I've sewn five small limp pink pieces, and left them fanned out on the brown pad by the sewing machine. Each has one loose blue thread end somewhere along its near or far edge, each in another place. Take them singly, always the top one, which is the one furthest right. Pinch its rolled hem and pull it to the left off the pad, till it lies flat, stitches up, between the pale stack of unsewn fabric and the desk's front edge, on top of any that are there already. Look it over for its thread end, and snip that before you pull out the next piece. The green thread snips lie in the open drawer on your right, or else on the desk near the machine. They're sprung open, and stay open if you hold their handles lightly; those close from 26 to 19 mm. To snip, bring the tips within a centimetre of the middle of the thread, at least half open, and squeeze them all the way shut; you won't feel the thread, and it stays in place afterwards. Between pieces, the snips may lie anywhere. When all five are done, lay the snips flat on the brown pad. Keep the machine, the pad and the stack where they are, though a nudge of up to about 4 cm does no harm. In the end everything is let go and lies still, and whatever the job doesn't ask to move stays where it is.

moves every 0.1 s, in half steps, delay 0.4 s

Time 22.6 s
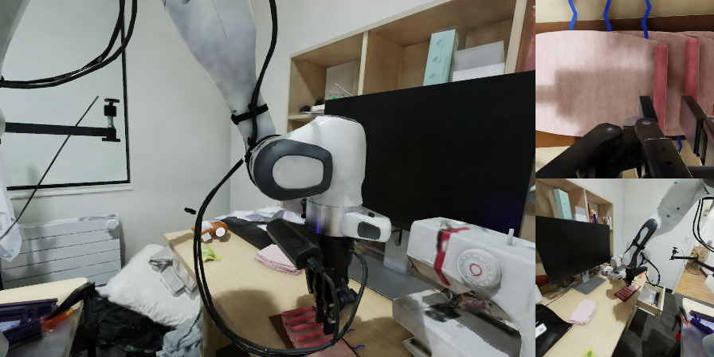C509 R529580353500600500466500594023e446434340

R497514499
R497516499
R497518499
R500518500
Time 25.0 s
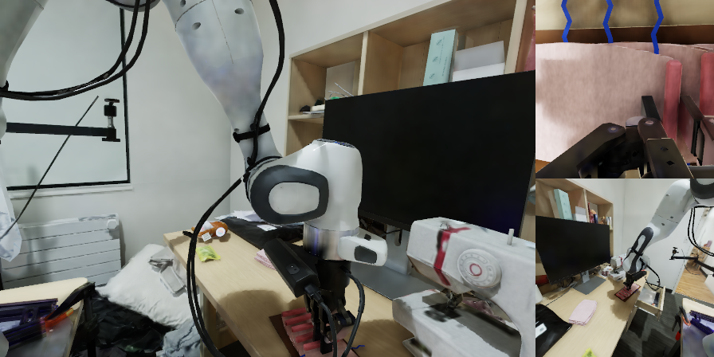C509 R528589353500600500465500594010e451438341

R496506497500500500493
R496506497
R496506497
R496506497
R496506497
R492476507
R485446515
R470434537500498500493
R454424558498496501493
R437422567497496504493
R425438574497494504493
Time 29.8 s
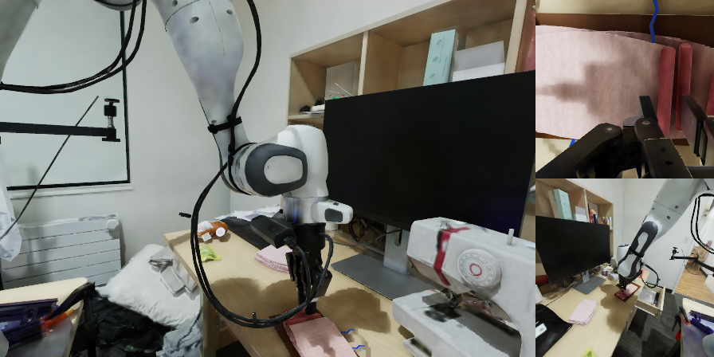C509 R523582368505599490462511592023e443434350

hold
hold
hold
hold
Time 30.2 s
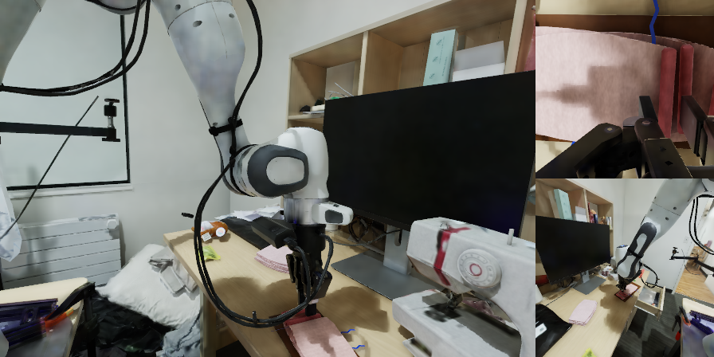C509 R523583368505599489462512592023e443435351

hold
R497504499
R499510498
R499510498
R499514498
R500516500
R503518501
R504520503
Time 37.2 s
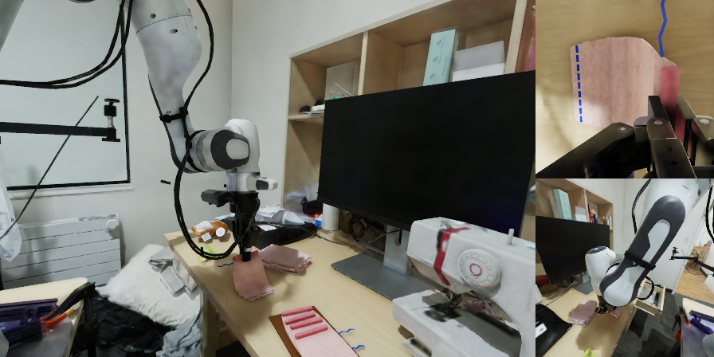C509 R488578411505599488447513584011e427430361

R484546562503496498490
R495538549
R500536541
R500536537
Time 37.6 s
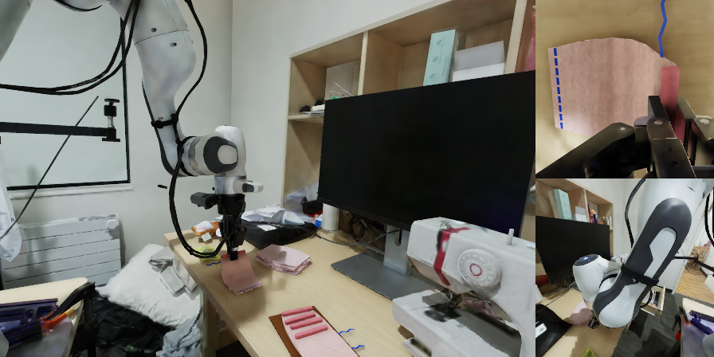C509 R478582422505599488445513583011e426432366

R499536535
R499534535
R498534533
R500532532
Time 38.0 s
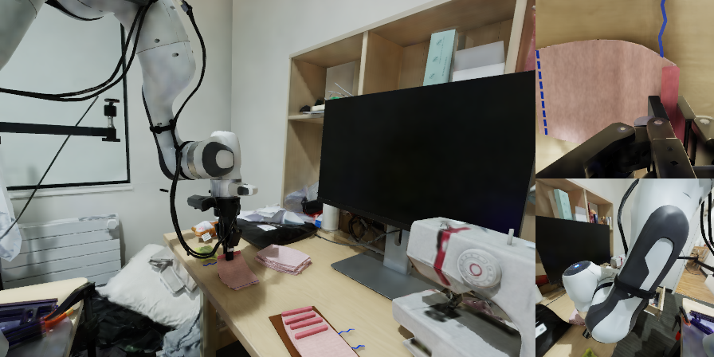C509 R476585426506599488444513582011e426434369

R500532532
R500532530
R503528526
R505526522
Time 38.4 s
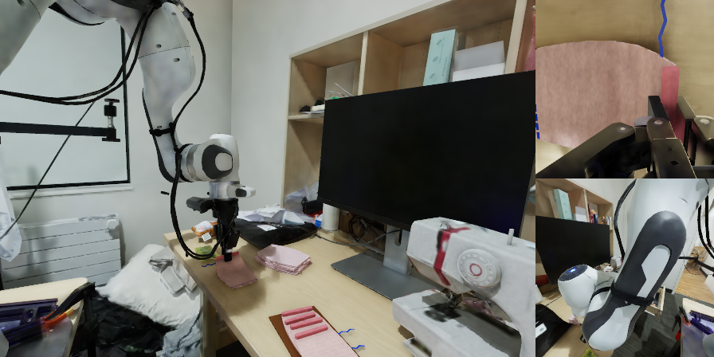C509 R474587428506599488444513582011e426436371

R507524521
R508522518
R508522518
R506520515
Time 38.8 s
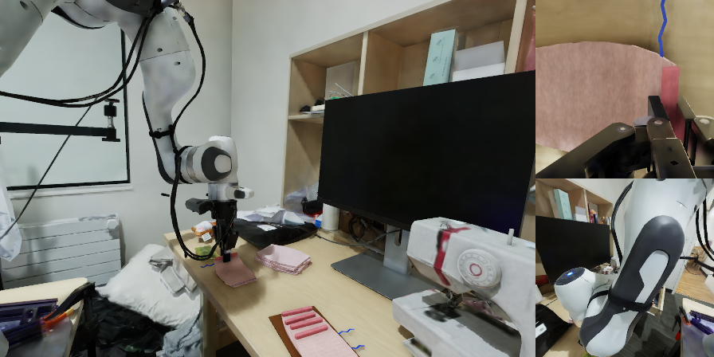C509 R473588430506599488444513582011e426437373

R503514510
R501508506
hold
hold
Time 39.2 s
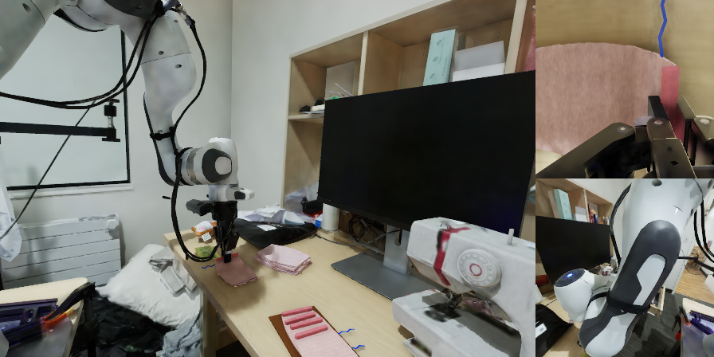C509 R473589431506599489444513582011e426438373

hold
hold
hold
hold
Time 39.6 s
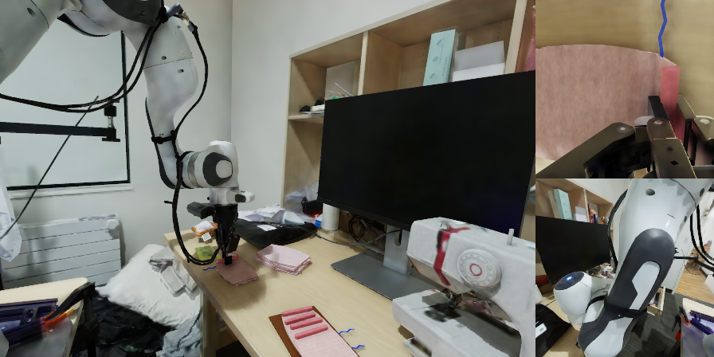C509 R474591432507599490444512582011e427439375

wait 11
R499498498500500500514
R499498498500500500514
R499498498500500500514
R499498498500500500505
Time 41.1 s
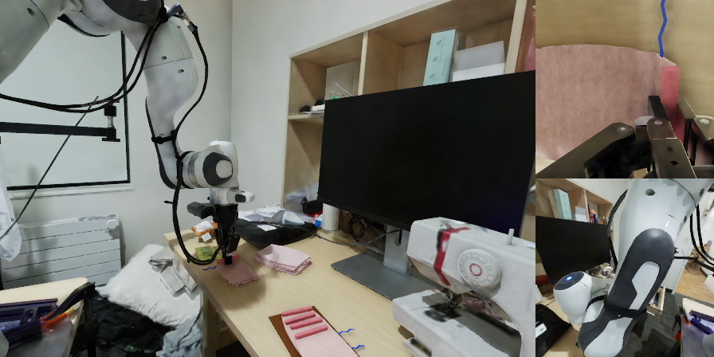C509 R474591432507599490444512582011e427439375

hold
hold
hold
hold
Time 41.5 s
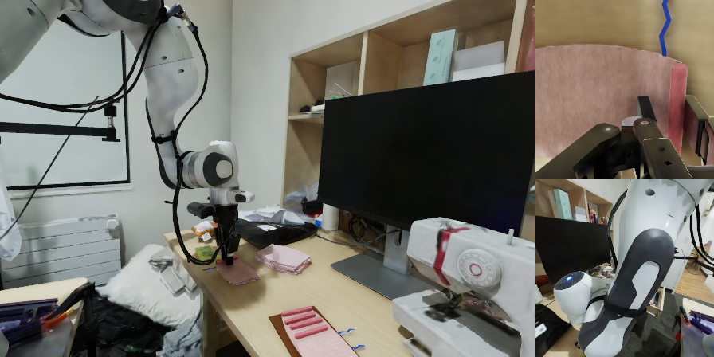C509 R474591432507599490444512582025e427439375

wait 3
R508468489
R516438480502502499500
R531432457502506499516
R542436435502508499516
R547448421500508500513
R535468432
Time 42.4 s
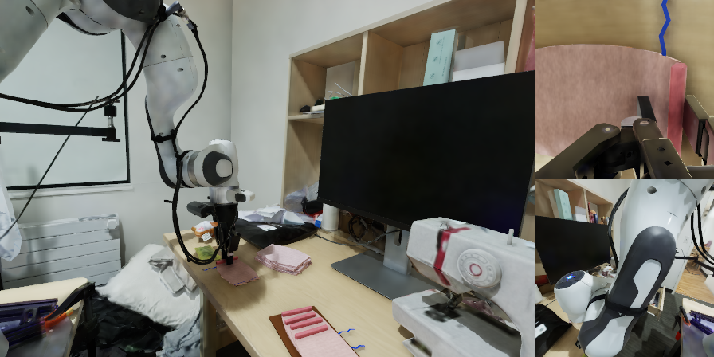C509 R475589432507599491445512582025e427437372

R536482434498504501500
R538494433500506500500
R547498428502506499500
R543500442
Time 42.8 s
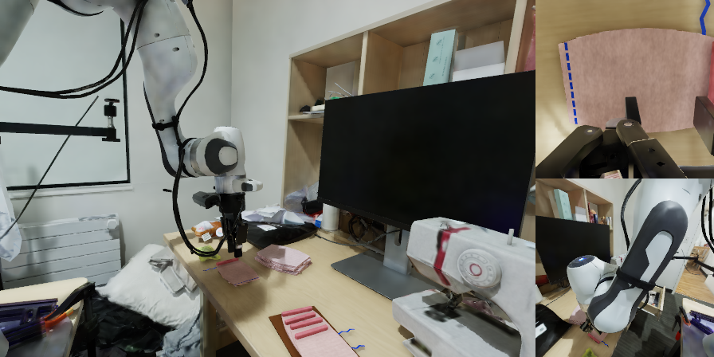C509 R481581424508599492449511585041e426432366

R546500440502504499500
R550500438503506498500
R554498433503506498500
R545498445504504500500
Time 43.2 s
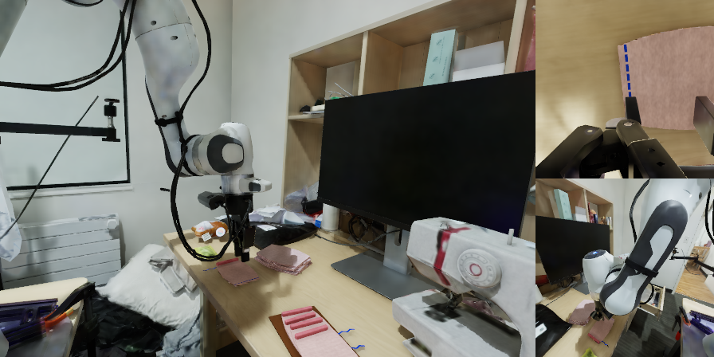C509 R487579414508599491453511588041e427430362

R548498443504506500500
R550498442506506499500
R555498435506508499500
R545500445504506500500
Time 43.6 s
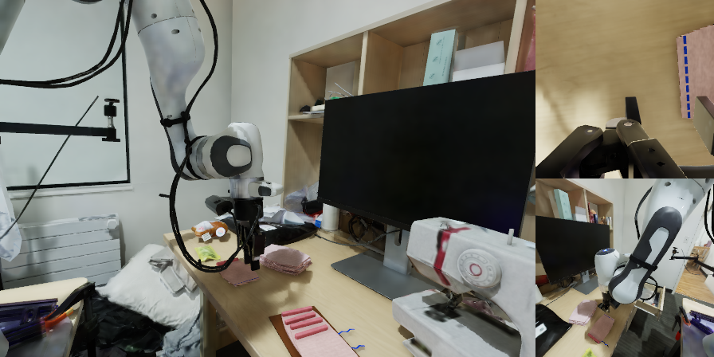C509 R495580403509599492458511590041e430430358

R547500444504506500500
R550500442503506498500
R555500435505508497500
R548500446505506497500
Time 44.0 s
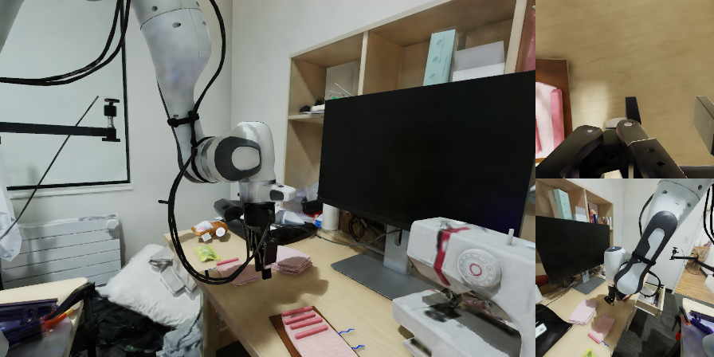C509 R503579393509599493463510592041e432429354

R550502442506506499500
R552504441504506500500
R560504435504508500500
R552504450503506498500
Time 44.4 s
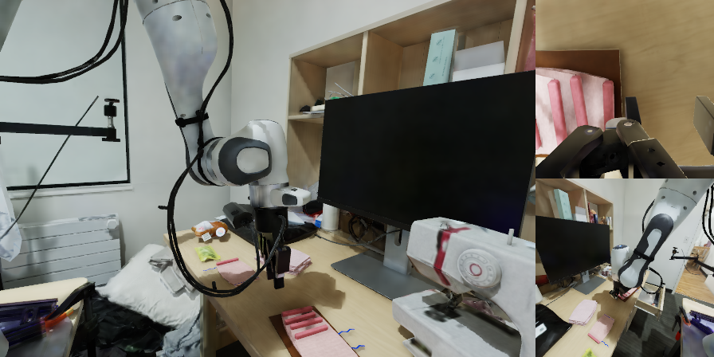C509 R510579383510599494467509594041e435429351

R559506449505506497500
R563508449505506497500
R570510440505508497500
R563512453503506498500
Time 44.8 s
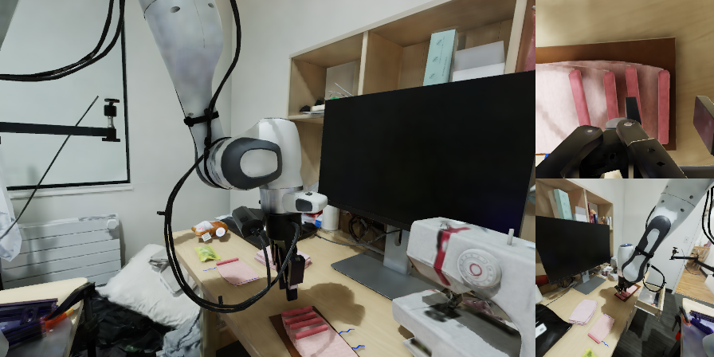C509 R515579374510599495472508596041e437429348

R567514451503506498500
R569518452503506498500
R576518444506508499500
R566520454504506500500
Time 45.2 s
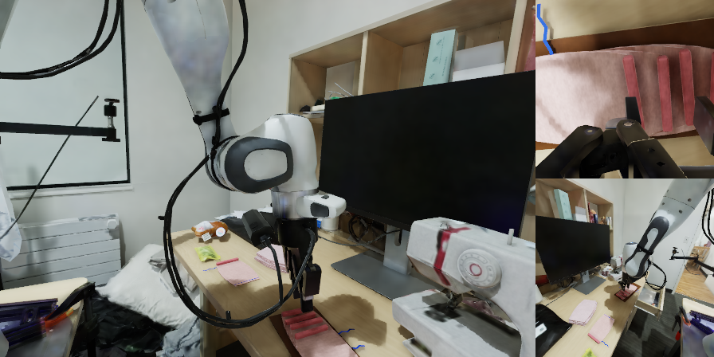C509 R521577364511599496477507597041e439430344

R568520450504506500500
R569520448504506500500
R575520442504508500500
R565520452504506500500
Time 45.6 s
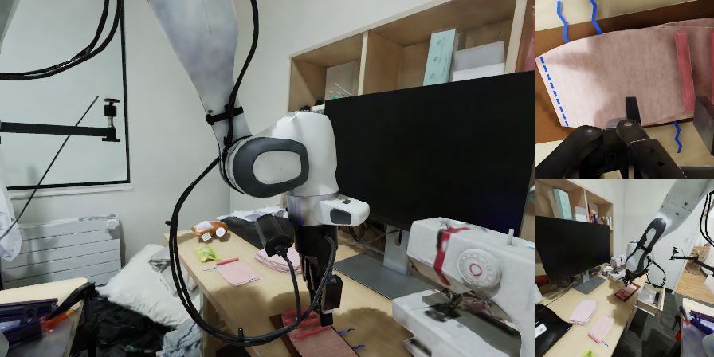C509 R530577354513599497483505598041e442431340

R566520450504506500500
R567522449505506502500
R574520440505508502500
R564520451504506503500
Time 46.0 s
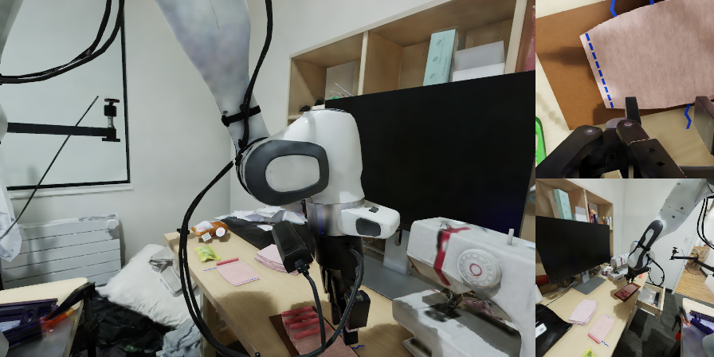C509 R536577345514599498487504599041e445433337

R566524450504506503500
R564528451505506502500
R565530452505506502500
R561530454505506502500
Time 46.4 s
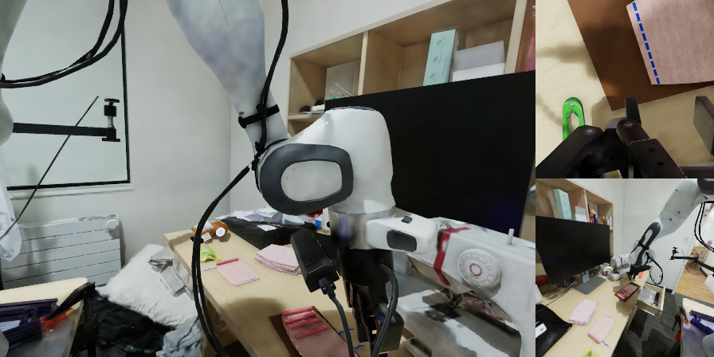C509 R544577336516599498493503600041e449435333

R548528471504504503500
R542534481
R535538489505498504500
R535540492505496504500
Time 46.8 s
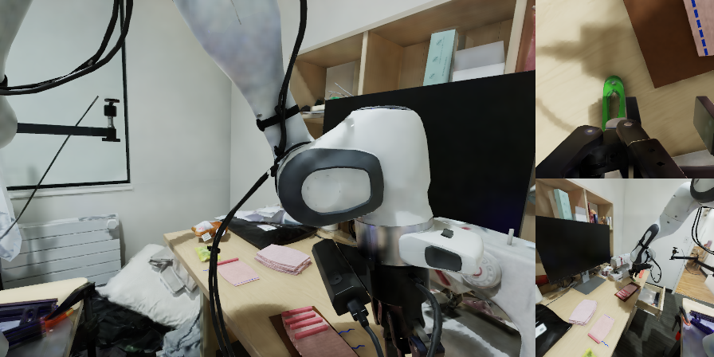C509 R551578325517599499498502600041e453438330

R531540490505496504500
R529538491
R527536492
R527534494
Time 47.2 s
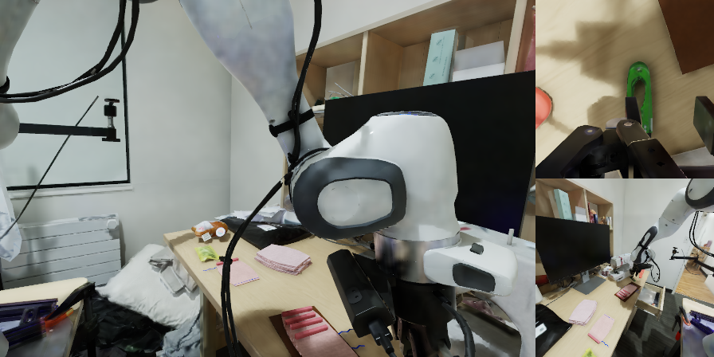C509 R554579322517599499500501600041e455441328

R527532494
R525530495
R522526499
R520524503
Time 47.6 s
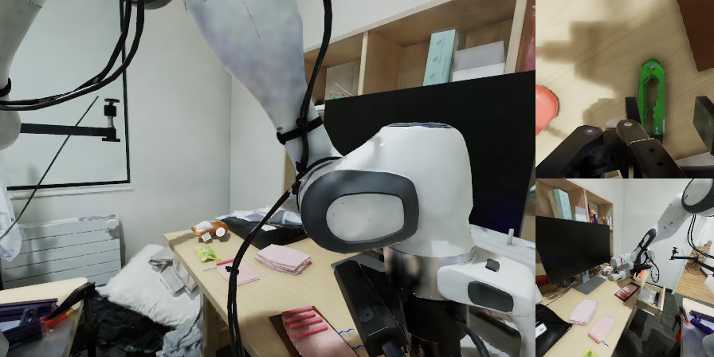C509 R556582320517599499500501600041e458444326

R516522505
R515520506
R515520506
R515520506
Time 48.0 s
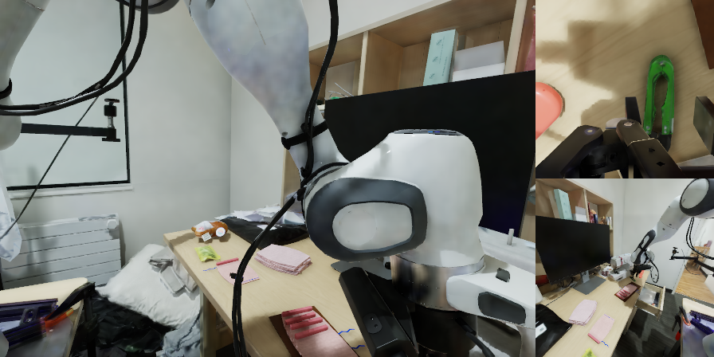C509 R558584318517599499500501600041e459445326

R515518503
R513514502
R507508501
hold
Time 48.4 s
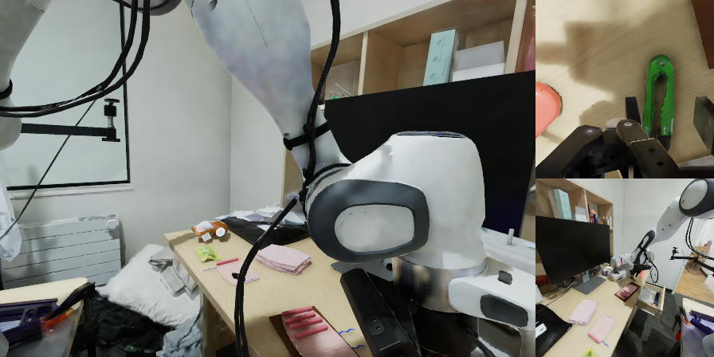C509 R558585319516599500499500600041e460446326

hold
R497494499
R496494500
R496494500
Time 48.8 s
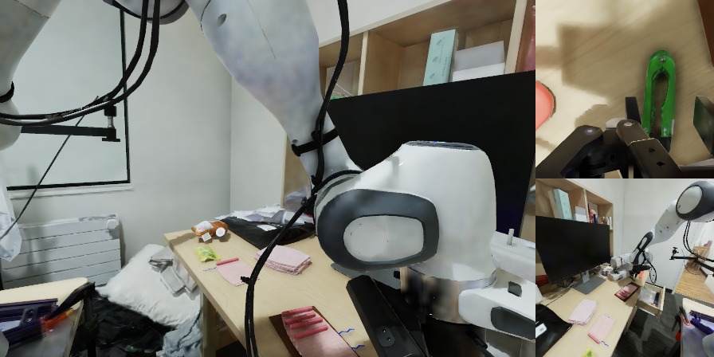C509 R560587319515599501498499600041e461448326

R496494500
R496494500
R496494500
R496494500
R496494500
R496496500
R496496500
R493498499
R493500499
R493500499
R496500500
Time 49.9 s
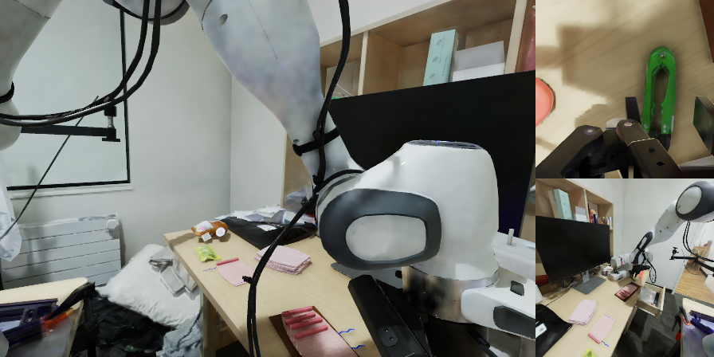C509 R560586319515599501498499600041e461448326

hold
hold
hold
hold
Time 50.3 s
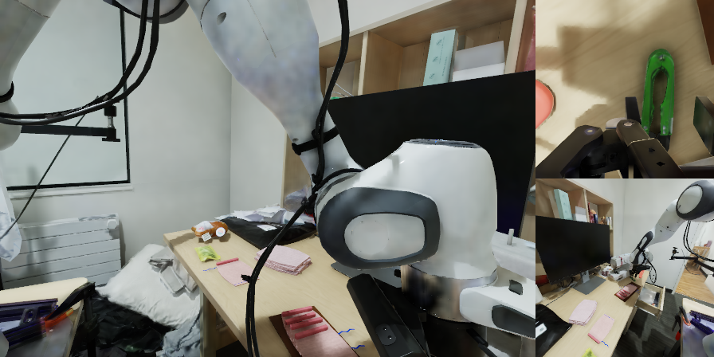C509 R560586319515599501498499600041e461448326

R508502498
R514504497499502498500
R517504497
R521510497
R524514498499504498500
R526516497
R526522497
R528530496
R528532496
R528536496
R528536496
R526534497
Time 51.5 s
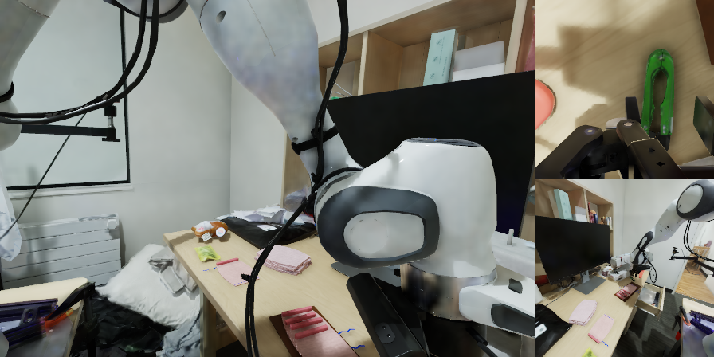C509 R560586319515599501499499600041e461448326

R526530497
R526528497
R529528498
R529528498
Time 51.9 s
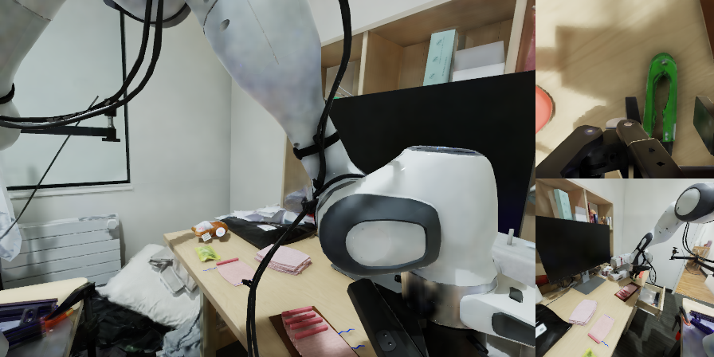C509 R560588319514599501499499600041e462450326

R529530498
R529530498
R529530498
R527530499
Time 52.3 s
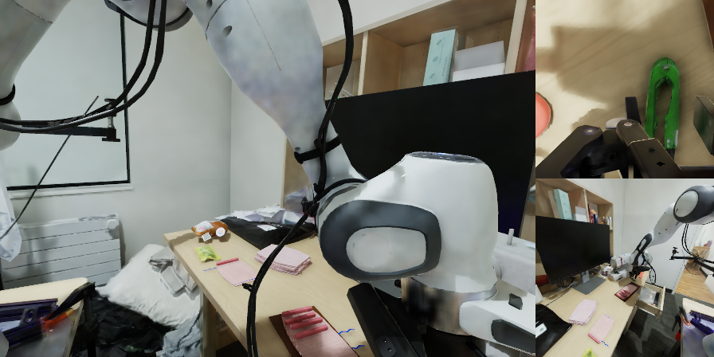C509 R560590319514599501499499600041e463451326

R527530499
R527526499
R527524499
R527520499
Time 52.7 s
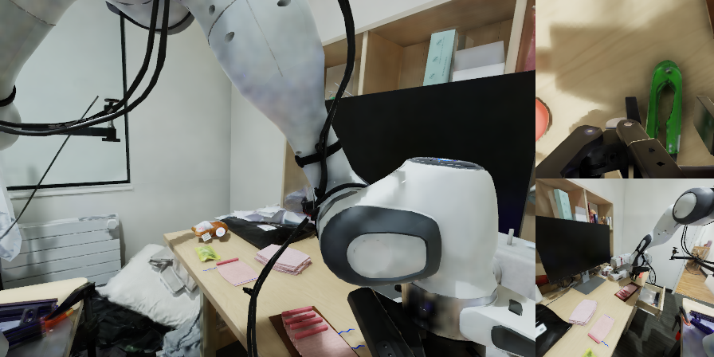C509 R560592319514599501499499600041e464452326

R527518499
R527518499
R527520499
R522518499
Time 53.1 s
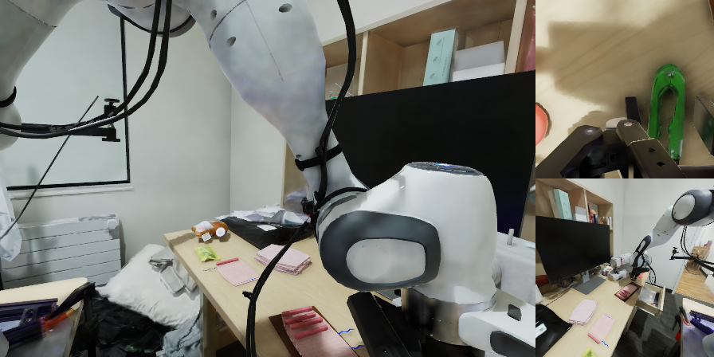C509 R560593319514599501499499600041e464453326

R518518499
R500500500500500500500
hold
hold
hold
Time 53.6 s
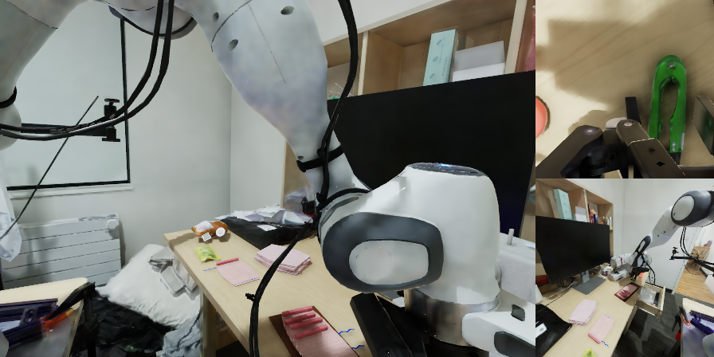C509 R561593319515599501499499600041e464453326

R503498501
R509494500
R512494500499500498500
R510494501
R504496500
R503496498
R502496499
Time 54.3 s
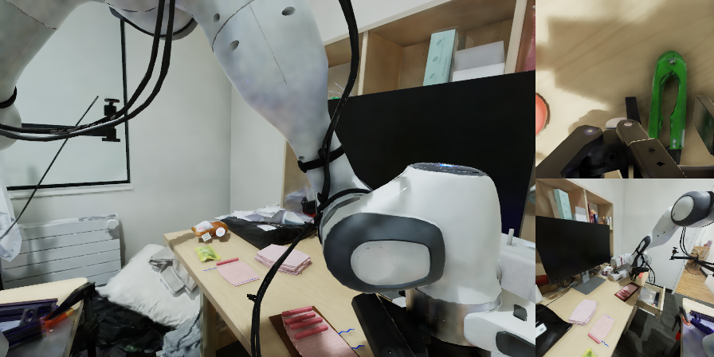C509 R562592319516599501500499600041e465453326

hold
hold
hold
hold
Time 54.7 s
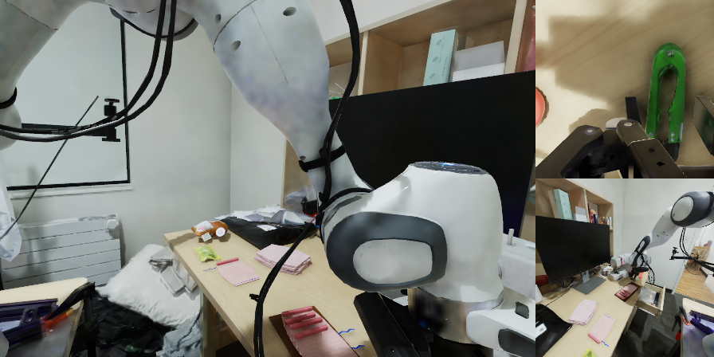C509 R563592319516599500500500600041e465454326

R499500498499500503482
R499500498499500503482
R497500499499500503485
hold
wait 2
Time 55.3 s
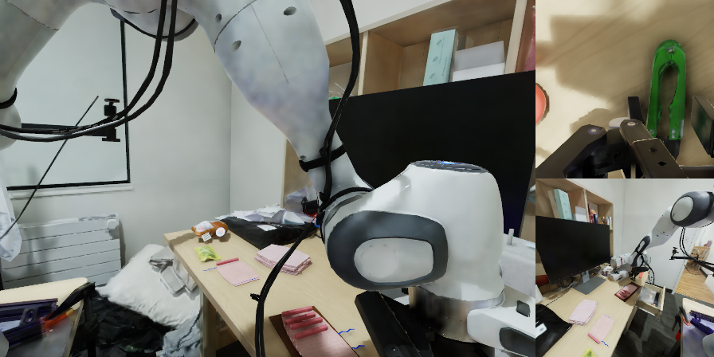C509 R563592319516599500500500600027e465454326

hold
hold
hold
hold
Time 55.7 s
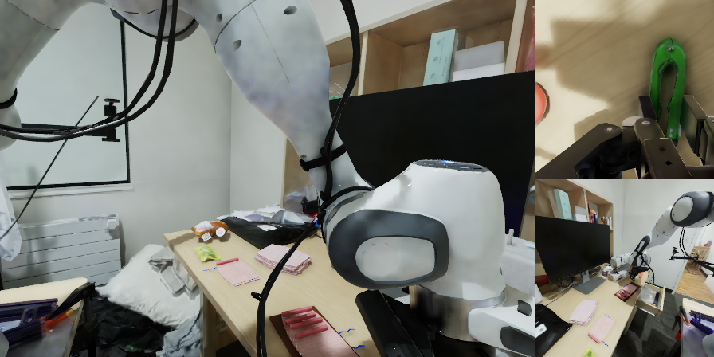C509 R563592319515599500500500600023e465454327

hold
R492468507500496500500
R486436512500492500500
R464418534500476500500
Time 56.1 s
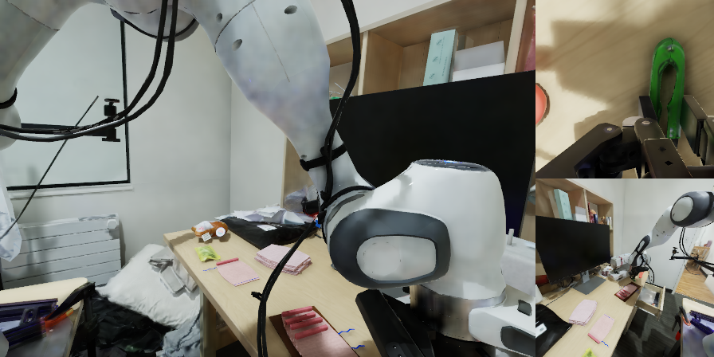C509 R563592319515599500500500600023e465453327

R439406555502462499500
R404424583502446499500
R376446601503436501500
R360464610502428499500
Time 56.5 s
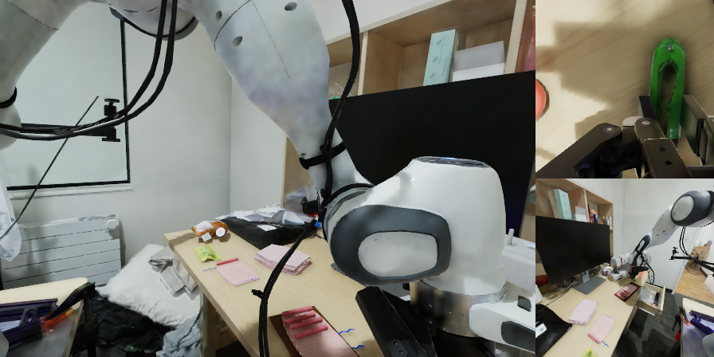C509 R563589320515599500497501600023e463451327

R359472609503426496500
R361474603502426495500
R363474599502426495500
R367472597502426492500
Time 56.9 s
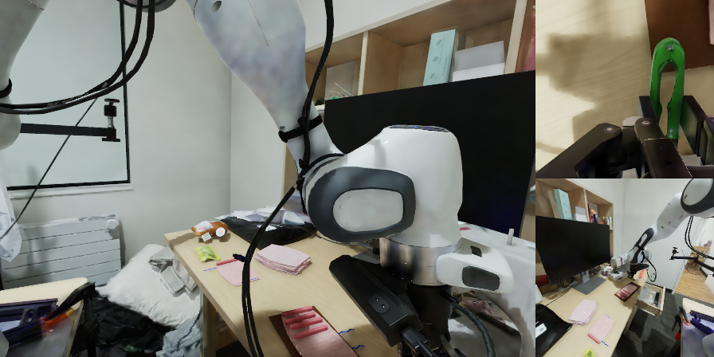C509 R551582334512599504469500595023e456442328

R369470598502426492500
R372472594500424491500
R374472594498424492500
R375474593493424492500
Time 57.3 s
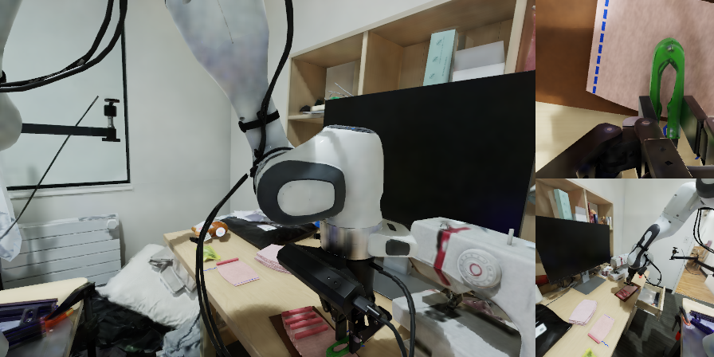C509 R535583350508599509440498580023e451436329

R377476592489422492500
R379476595486422492500
R378478598486422492500
R378478598486422492500
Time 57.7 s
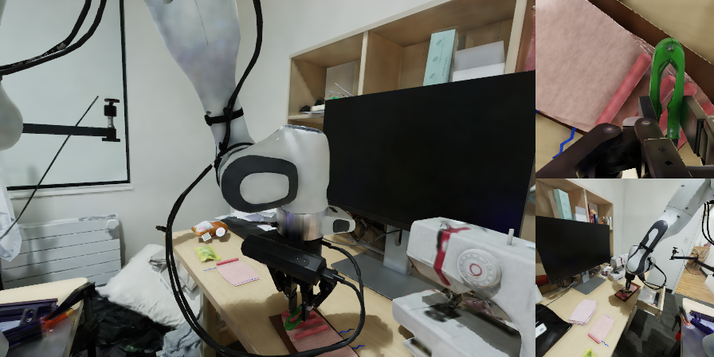C509 R517582367504599512415497553023e445432331

R379478595485420494500
R380478592484422495500
R382478593485422497500
R394484585486424496500
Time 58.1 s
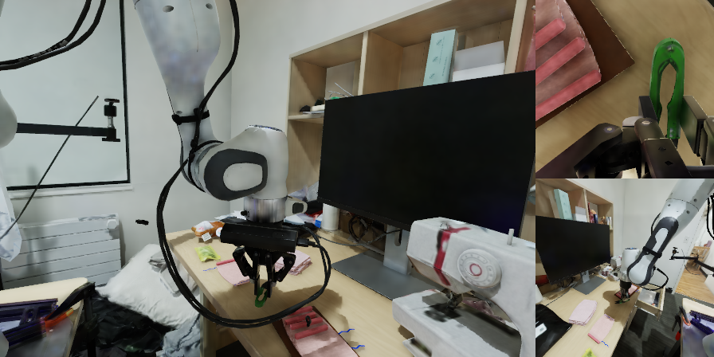C509 R499583384501600506401500517023e440429338

R407488575486428496500
R430510560491450496500
R450530553496470497500
R474534535499486498500
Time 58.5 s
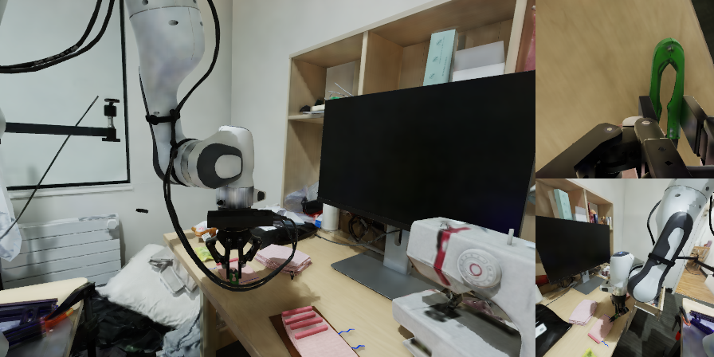C509 R478583402501600497404500473023e435428347

R491532521501494502500
R502520515
R505508513
R503500514506498499500
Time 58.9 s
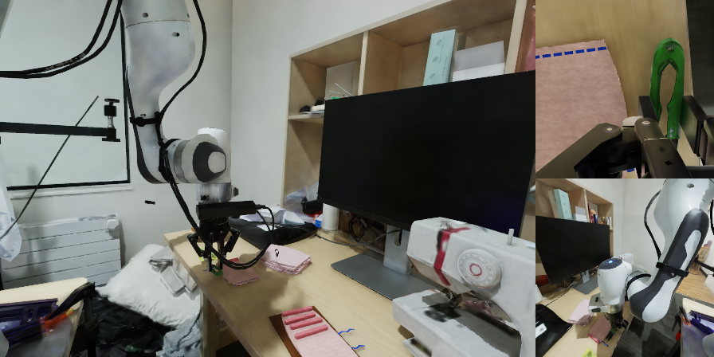C509 R468585410503600492411499454023e433429352

R501496513505496497500
R500494512505496497500
R497496511
R498496508
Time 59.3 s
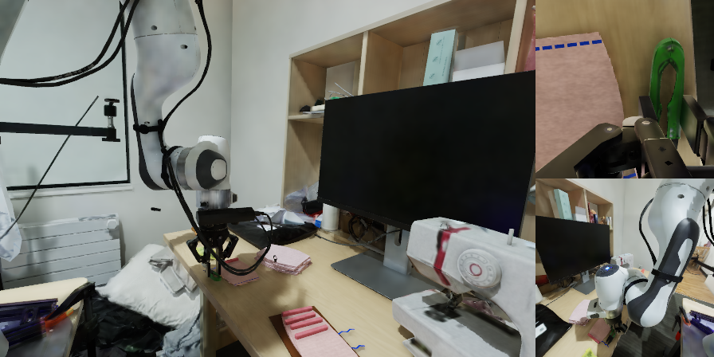C509 R468588410502600491411498454023e435431355

R497496504
hold
R498498497
R497498495
